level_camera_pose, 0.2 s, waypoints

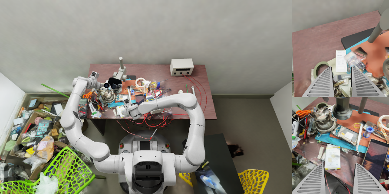R -125 1267 564, -23 88 42, 87 -1 49, 79. L -362 1273 817, 19 84 51, 93 0 -36, 49. Camera 1388, 2 88 48, 100 -2 0
R469817391477588542587499549079 L409818454519584551593500464049

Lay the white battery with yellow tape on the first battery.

R462824389478590538587500550080
